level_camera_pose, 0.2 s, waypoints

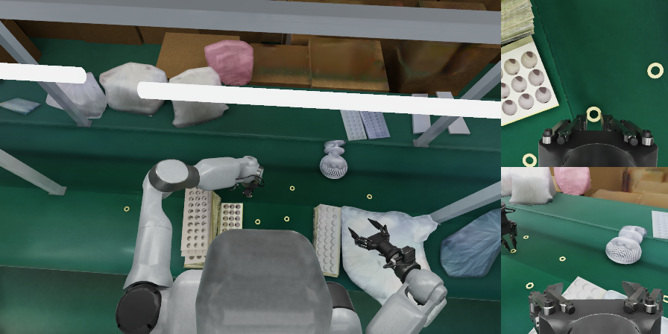R 429 1057 263, -33 57 75, 92 1 39, 89. L 6 1260 458, 0 100 -1, 36 1 93, 22. Camera 1280, 1 90 43, 100 -1 0
R607764316467557575592501539089 L501815364500600499536501593022

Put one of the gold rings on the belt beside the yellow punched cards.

L501815365500600500535500594015
